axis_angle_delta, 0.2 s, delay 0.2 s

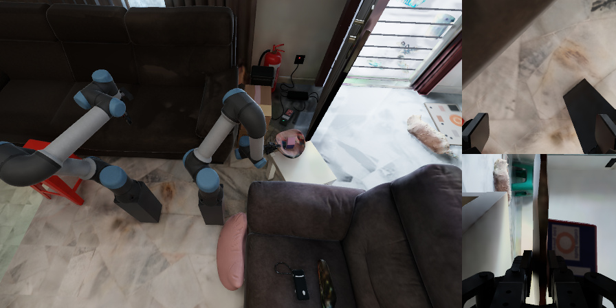R 373 -683 431, 26 -97 -3, 1 -2 100, 12. L 328 242 740, -3 0 -100, -68 -73 2, 85. Camera -481 -388 1698, 53 2 -85, 4 -100 0

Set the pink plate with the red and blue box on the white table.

right position: -11.1 2.6 -4.3; rotation: 0.00 -0.01 -1.00 20.5; gripper: 0.0
left position: 0.0 0.0 0.0; gripper: 8.5
